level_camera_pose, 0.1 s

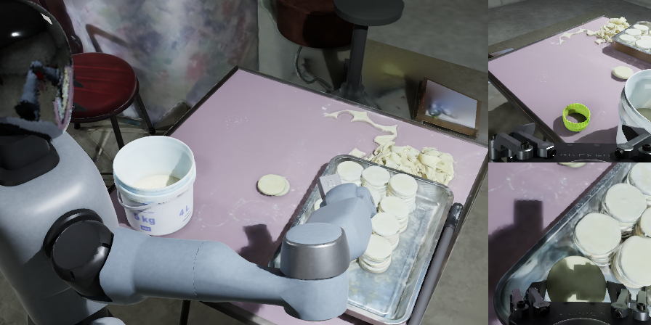R 165 1149 976, -10 90 42, 97 0 24, 72. L -404 994 1341, 79 57 22, 26 0 -97, 103. Camera 1243, 0 67 74, 100 0 0
R541787494490590542597500524072 L399749585579557522526500403103

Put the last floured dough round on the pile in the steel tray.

R541790494490590543597500524071
